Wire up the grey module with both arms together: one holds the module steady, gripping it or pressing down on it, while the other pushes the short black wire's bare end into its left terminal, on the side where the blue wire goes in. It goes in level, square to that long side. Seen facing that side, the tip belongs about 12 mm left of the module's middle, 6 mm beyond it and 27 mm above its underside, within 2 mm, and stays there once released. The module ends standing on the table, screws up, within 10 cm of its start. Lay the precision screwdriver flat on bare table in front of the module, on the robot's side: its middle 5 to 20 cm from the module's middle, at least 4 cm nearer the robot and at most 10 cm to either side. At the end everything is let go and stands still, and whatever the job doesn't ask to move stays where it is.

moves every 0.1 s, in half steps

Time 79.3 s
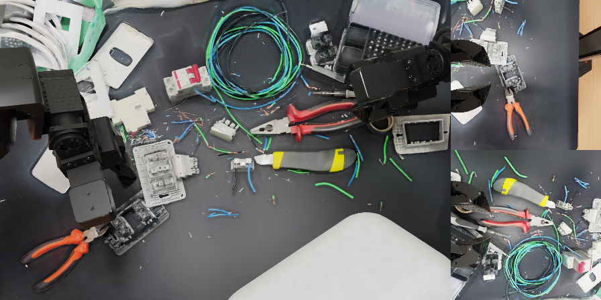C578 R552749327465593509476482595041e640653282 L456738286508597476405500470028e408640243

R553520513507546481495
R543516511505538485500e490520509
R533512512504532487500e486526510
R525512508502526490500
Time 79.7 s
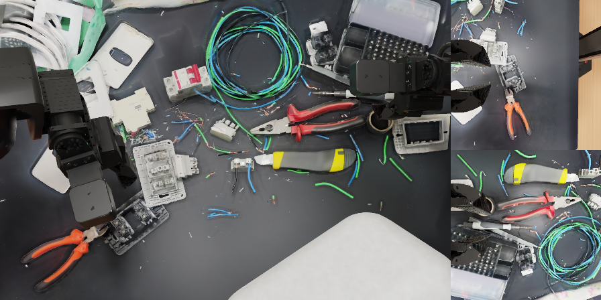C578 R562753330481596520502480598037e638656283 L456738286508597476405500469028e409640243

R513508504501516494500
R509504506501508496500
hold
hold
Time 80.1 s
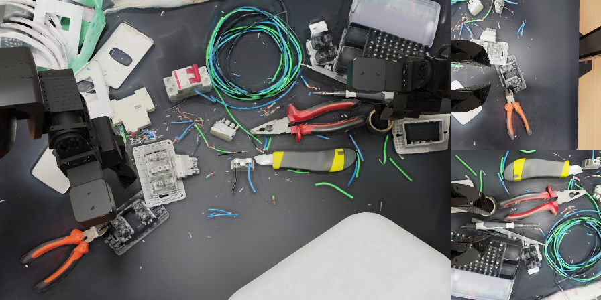C578 R564753331484596522506479598037e637657284 L456738286508597476405500469028e409640243

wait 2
R498504502500502500495
R498510502500502500495
R498512502500502500492
R498512502500502500494
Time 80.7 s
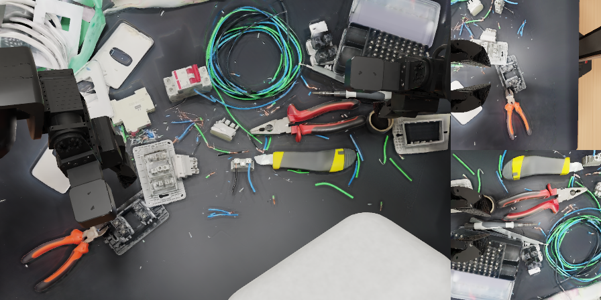C578 R563755331485596522508479598030e636658285 L456738286508597476405500469028e409640243

R497512504
R497510504
R498512502
R498514502
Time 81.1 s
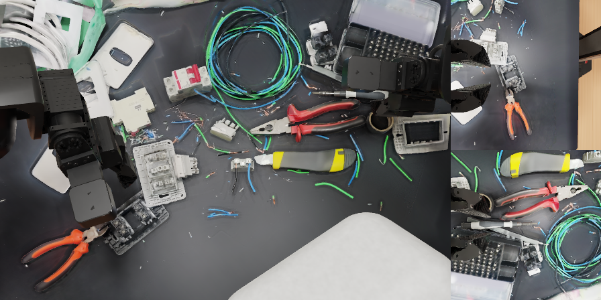C578 R563757332485596522508479597028e635659285 L456738286508597476405500469028e409640243

R498514502
R498512502
R498512500
R500512502
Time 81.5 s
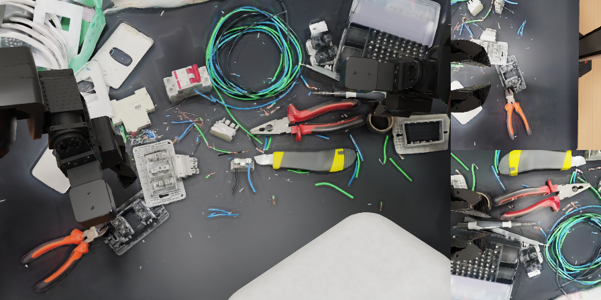C578 R563759332485596522508479597028e634661286 L456738286508597476405500469028e409640243

R498514502
R498514502
R498514500
R500512502
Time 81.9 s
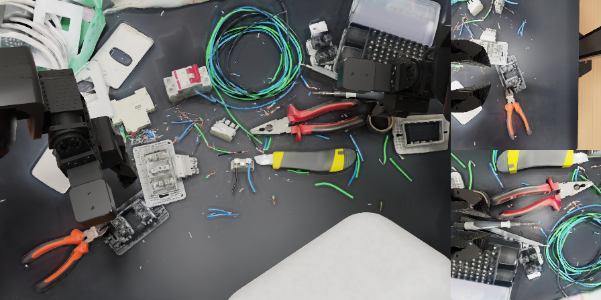C578 R562762333485596522508479598028e634662286 L456738286508597476405500469028e409640243

R498512502
R498512502
R500500500
R500500500
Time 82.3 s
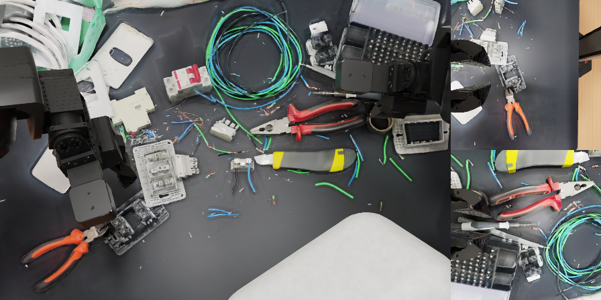C578 R562763333485596521508480598028e633662286 L456738286508597476405500469028e409640243

hold
hold
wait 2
R500500500500500500495
R500500500500500500495
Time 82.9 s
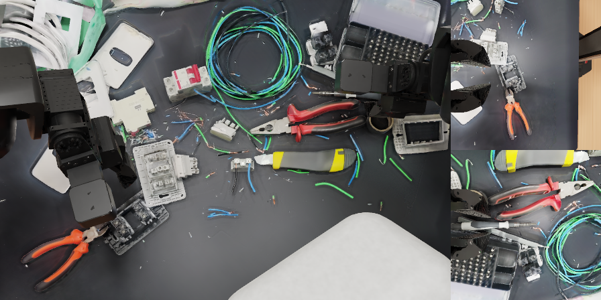C578 R562763333485596522508479598026e633662287 L456738286508597476405500469028e409640243

R500500500500500500495
hold
hold
hold
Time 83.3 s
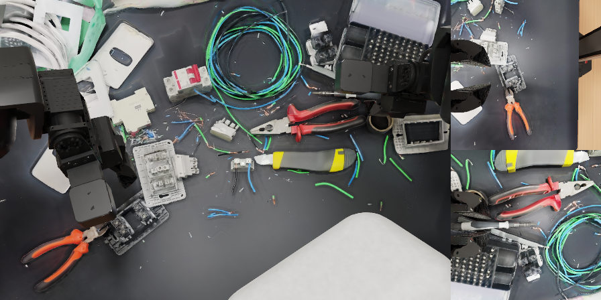C578 R562763333485596522508479597022e633662287 L456738286508597476405500469028e409640243

hold
R500504500
R500506502
R498508500
R498508500
R500508500
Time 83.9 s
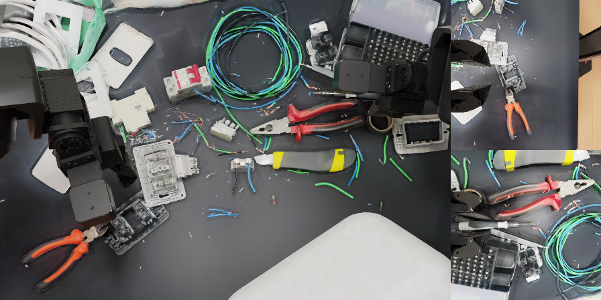C578 R561764333484596522508479598022e632663287 L456738286508597476405500469028e409640243

R502506500
R502504500
hold
hold
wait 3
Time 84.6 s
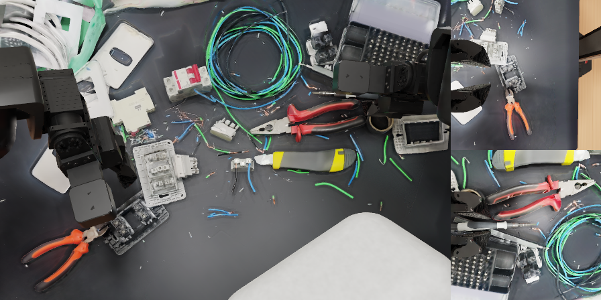C578 R561765333484596522508479598022e632663287 L456738286508597476405500469028e409640243

R502500502500500500478
R502500502500500500478
R500500498498500500484
R500500498500500500484
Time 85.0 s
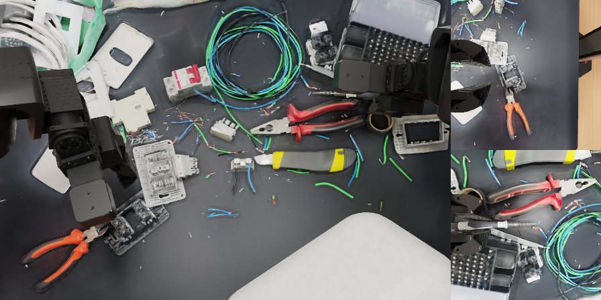C578 R561765333485596522508479598016e632663287 L456738286508597476405500469028e409640243

R500500498500500500484
hold
hold
hold
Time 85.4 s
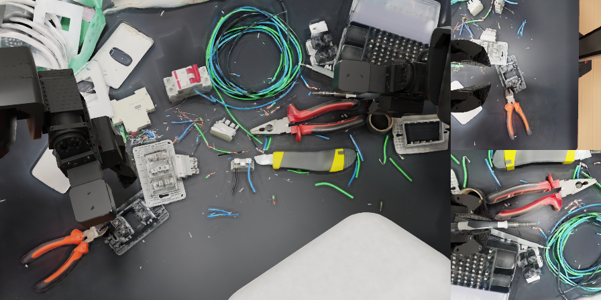C578 R561765333485596522508479598016e632663287 L456738286508597476405500469028e409640243

hold
R503480496
R506462491
R493438479499496504490
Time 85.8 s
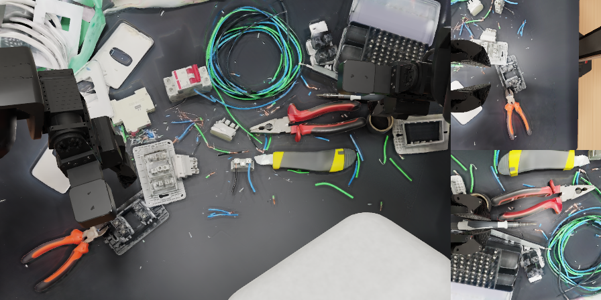C578 R563760330485597520508481598016e634661286 L456738286508597476405500469028e409640243

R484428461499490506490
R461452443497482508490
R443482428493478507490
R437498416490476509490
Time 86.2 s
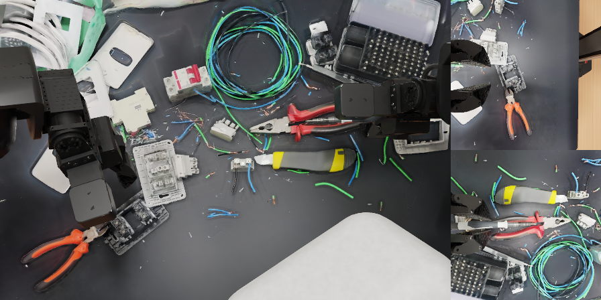C578 R555753317478597514496485599016e636658285 L456738286508597476405500469028e409640243

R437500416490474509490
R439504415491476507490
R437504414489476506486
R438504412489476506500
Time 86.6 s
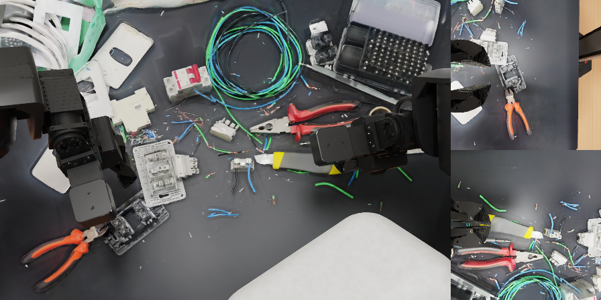C578 R542753300473596502479492598000e632662287 L456738286508597476405500469028e409640243

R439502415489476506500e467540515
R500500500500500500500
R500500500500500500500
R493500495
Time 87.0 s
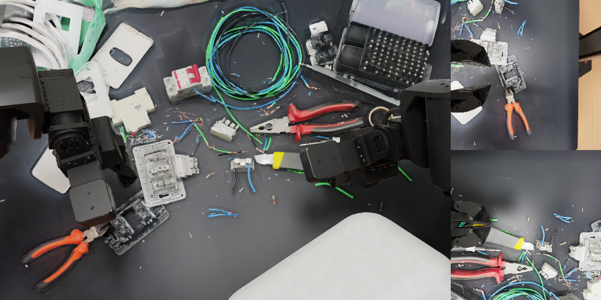C578 R539754294472596498474495596000e630665288 L456738286508597476405500469028e409640243

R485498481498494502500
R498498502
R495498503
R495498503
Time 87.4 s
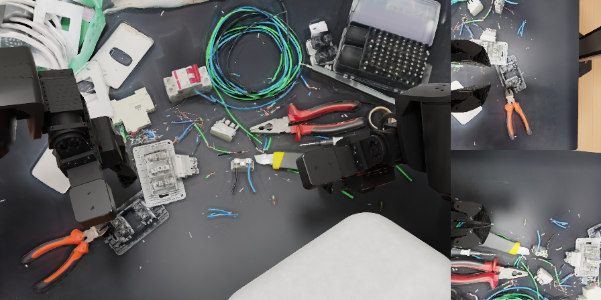C578 R538754293472596497473495596000e629666289 L456738286508597476405500469028e409640243

R497498504
hold
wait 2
R514502514500502500514
R530502527498506500508
